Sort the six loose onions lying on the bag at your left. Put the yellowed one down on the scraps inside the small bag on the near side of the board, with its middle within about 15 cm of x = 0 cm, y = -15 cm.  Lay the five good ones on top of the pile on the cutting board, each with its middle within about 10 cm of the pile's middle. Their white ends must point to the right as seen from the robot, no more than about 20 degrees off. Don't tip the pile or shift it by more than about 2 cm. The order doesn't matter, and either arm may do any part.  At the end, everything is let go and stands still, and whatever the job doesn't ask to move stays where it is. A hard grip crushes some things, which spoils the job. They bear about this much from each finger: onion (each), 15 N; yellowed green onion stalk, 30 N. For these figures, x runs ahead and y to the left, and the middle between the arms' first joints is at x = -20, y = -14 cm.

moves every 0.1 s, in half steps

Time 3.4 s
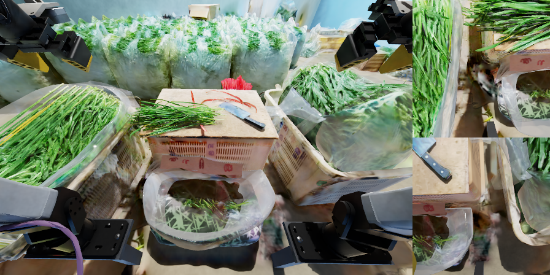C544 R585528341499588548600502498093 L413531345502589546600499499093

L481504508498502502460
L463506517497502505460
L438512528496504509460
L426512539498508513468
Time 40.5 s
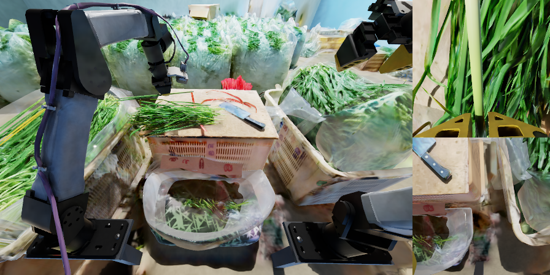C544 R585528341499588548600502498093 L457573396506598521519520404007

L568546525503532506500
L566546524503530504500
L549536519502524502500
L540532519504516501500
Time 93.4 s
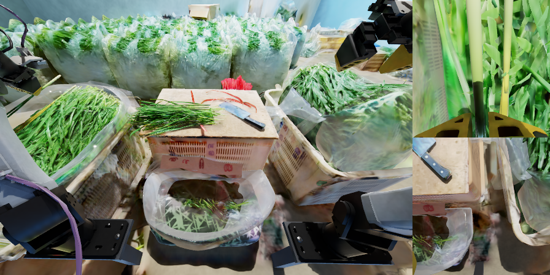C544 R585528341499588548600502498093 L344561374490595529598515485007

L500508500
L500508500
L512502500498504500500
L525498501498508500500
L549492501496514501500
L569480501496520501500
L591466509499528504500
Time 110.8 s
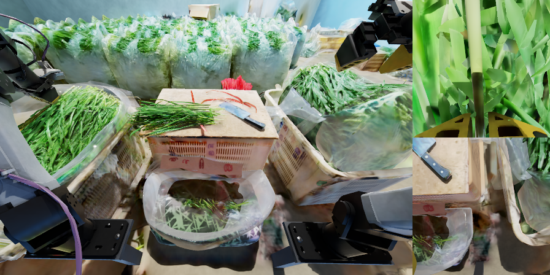C544 R585528341499588548600502498093 L350572376494597524598509485007

L506422491513502512500
L506428491512500510500
L505444493510500508500
L503470495505500505500
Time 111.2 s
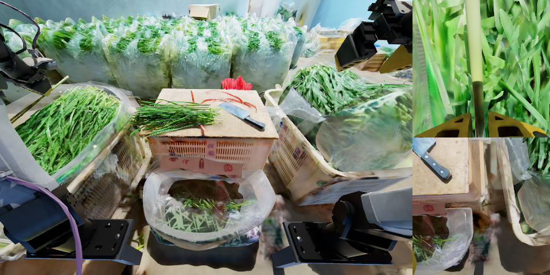C544 R585528341499588548600502498093 L351562376490595530598515486007

L502494498
L500510500
L500510500
L498508500
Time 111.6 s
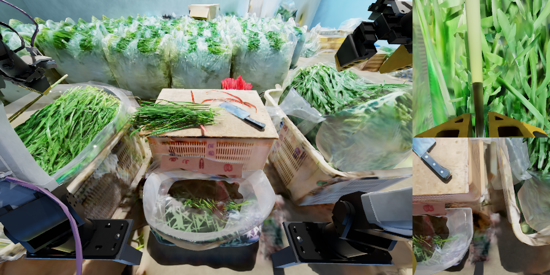C544 R585528341499588548600502498093 L351562375490595530598515486007

L498506502
L496504503
L496502503
L498502502
L498504502
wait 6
L512498498498504498500
L526494495498508498500
L549488490498514498500
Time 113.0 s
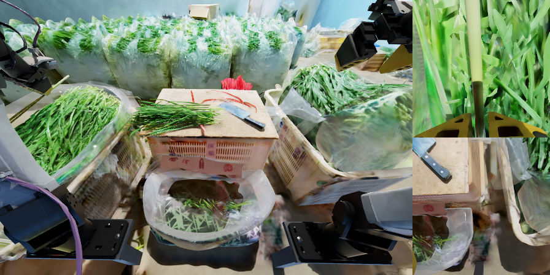C544 R585528341499588548600502498093 L353563375491596528598514485007

L569480487498520498500
L582462482500524502500
L586444481507528505500
L585444477507528505500
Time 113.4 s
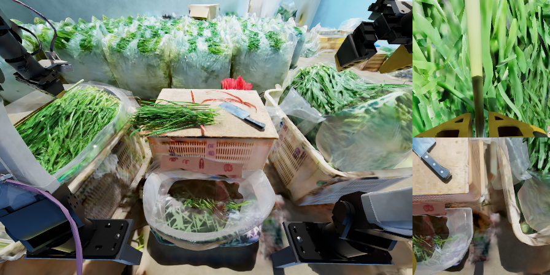C544 R585528341499588548600502498093 L366563372496597524596511473007

L585454477507530503500
L586466479504530501500
L587476477502530500500
L587478477502530500500
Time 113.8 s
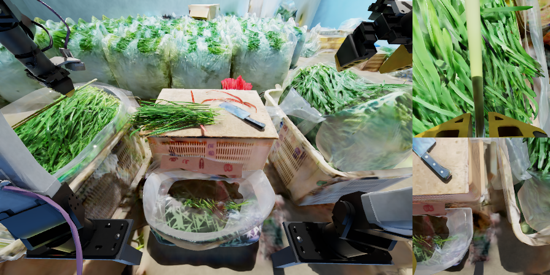C544 R585528341499588548600502498093 L380560369499597522591510460007

L587478477504532499500
L587478475504532499500
L589482474504532499500
L588486473504532499500
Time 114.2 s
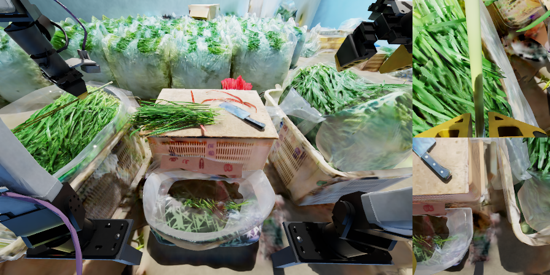C544 R585528341499588548600502498093 L394560365503598519584508446007

L586490473504532499500
L584492473506532499500
L585494475506530499500
L583496478506530499500
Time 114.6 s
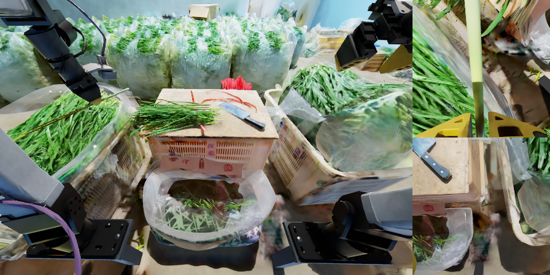C544 R585528341499588548600502498093 L409562359507599515574505433007

L582498480506530499500
L580502480506530499500
L580504480506530501500
L580506480506530501500
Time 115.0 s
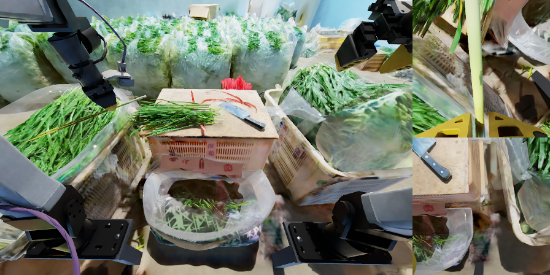C544 R585528341499588548600502498093 L423565354509599510562502421007

L578508481508530500500
L574510481506528501500
L572514482506528501500
L572516484506526501500
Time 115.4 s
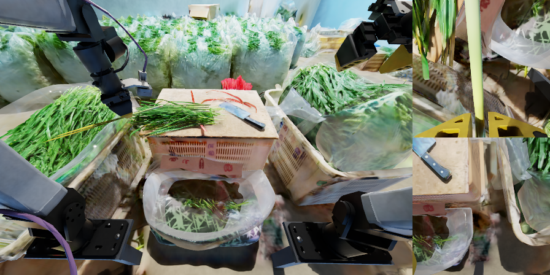C544 R585528341499588548600502498093 L436569350510599506547501412007

L572518482506526501500
L572520482508524500500
L572520484508522500500
L570522484508520498500
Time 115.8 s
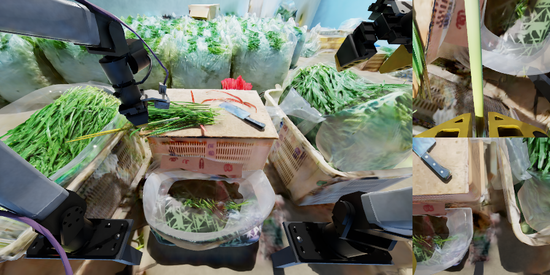C544 R585528341499588548600502498093 L449574345509600503531500405007

L571524488508520498500
L569532487506518499500
L569536487504518499500
L569546487502518500500
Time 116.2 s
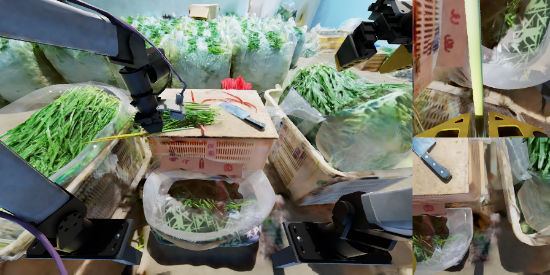C544 R585528341499588548600502498093 L460578340510600503517501401007

L569554489500518502500
L569560489498518502500
L569562489500516502500
L567562487500514500500
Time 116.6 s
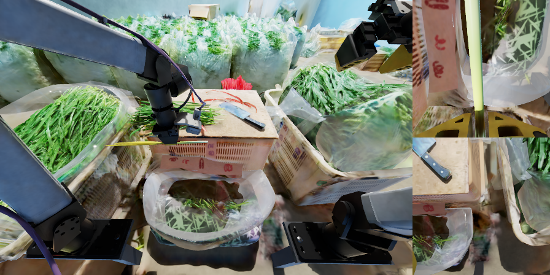C544 R585528341499588548600502498093 L472587336508600499503499400007

L565562487502512500500
L563566490502506500500
L563570490
L561570490
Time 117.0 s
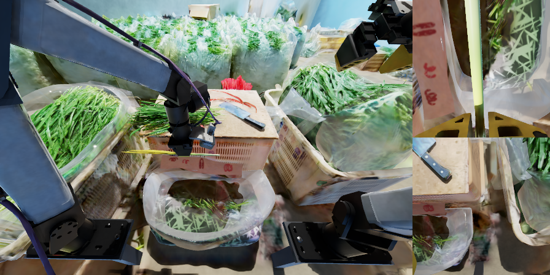C544 R585528341499588548600502498093 L482597332506600498496498400007

L559574490504492497500
L560576492504492497500
L558578493504492497500
L556580493504492497500
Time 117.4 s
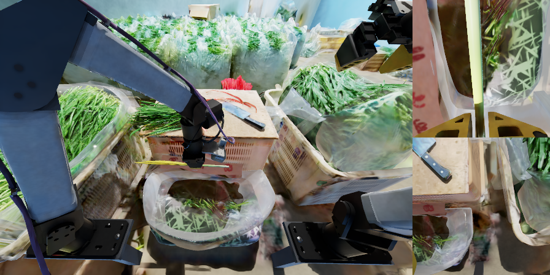C544 R585528341499588548600502498093 L490608329506600498496498400007

L552582494503492495500
L550582494503492495500
L546586495503492495500
L544590495503492495500
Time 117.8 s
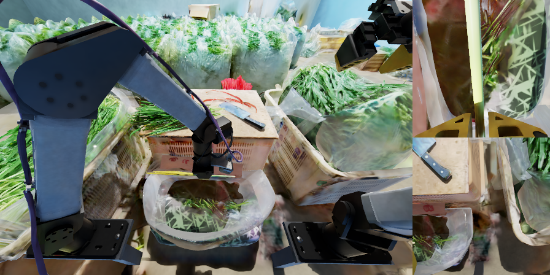C544 R585528341499588548600502498093 L497620326505600498496498400007

L544588497505494495500
L541590500505494495500
L541588502505494493500
L542586506505494493500
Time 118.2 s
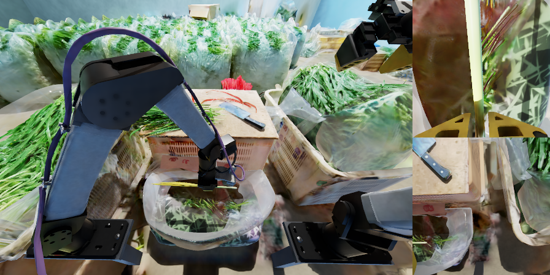C544 R585528341499588548600502498093 L500635322504600497497497400007

L543586512507494493500
L542580514506494491500
L536558515506494491500
L527550515506494491500
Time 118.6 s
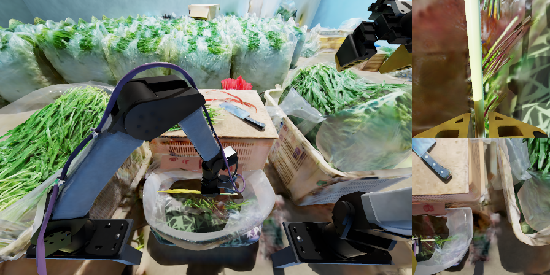C544 R585528341499588548600502498093 L502647322504600497498497400007

L525544515505496493500
L525544513505496493500
L520538510503496495500
L516534507503498495500
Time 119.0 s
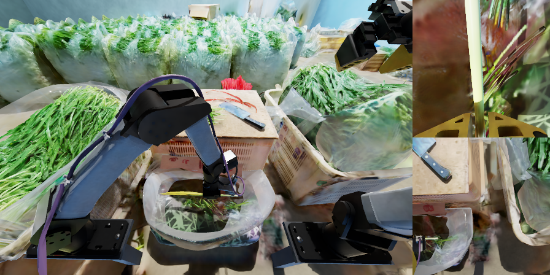C544 R585528341499588548600502498093 L504652322506600498498498400007

L514530509503498495500
L514528509503498495500
L514528508
L512524508
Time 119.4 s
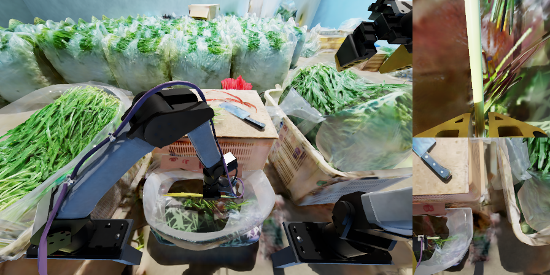C544 R585528341499588548600502498093 L504655322506600498498498400007

L512524508
L512524508
L512522508
L509518506
